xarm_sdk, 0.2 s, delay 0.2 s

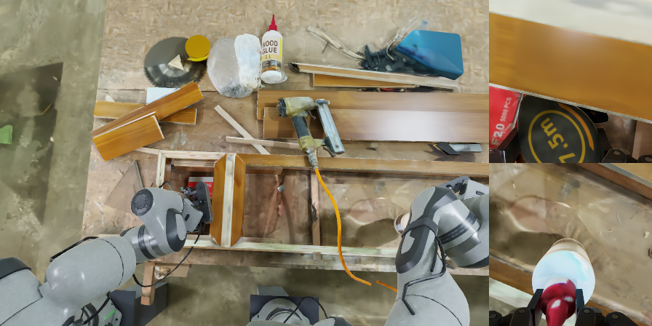R 316 -707 241, 0 0 -100, 39 -92 0, 34. L 344 -43 50, 1 -36 -93, -98 -20 7, 73. Camera 244 -185 1323, 21 1 -98, 3 -100 0
right.set_servo_cartesian([316.1, -706.6, 241.4, -179.9, 0.1, 22.9])
right.set_gripper_position(325)
left.set_servo_cartesian([344.0, -42.8, 50.0, 175.9, -20.9, -76.8])
left.set_gripper_position(704)

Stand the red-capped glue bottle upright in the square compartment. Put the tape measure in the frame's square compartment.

right.set_servo_cartesian([316.2, -706.7, 241.2, -179.9, 0.0, 22.9])
right.set_gripper_position(0)
left.set_servo_cartesian([344.6, -49.0, 38.7, 176.0, -21.1, -76.9])
left.set_gripper_position(315)
